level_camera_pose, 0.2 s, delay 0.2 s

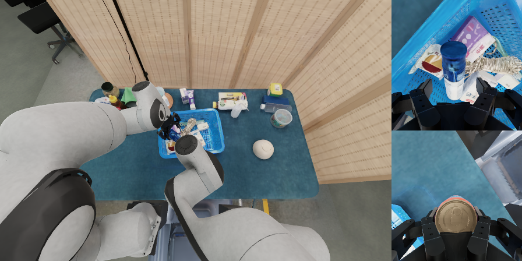R 32 732 90, 17 98 -12, -53 -1 -85, 53. L -110 744 296, 25 95 -16, 56 -1 83, 70. Camera 871, 1 92 38, 100 -1 0
R508683272517598488447499415053 L472686324525595484556499583070

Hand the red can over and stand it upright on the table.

R507683273517598489447500415053 L473686324525595483556499583070
